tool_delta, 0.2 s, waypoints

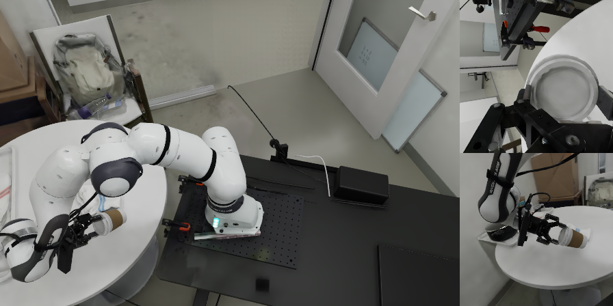R -470 1125 499, 66 50 56, -32 86 -39, 77. Camera 1254, 0 80 59, 100 -1 0

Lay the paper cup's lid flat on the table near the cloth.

R497510504502500501473
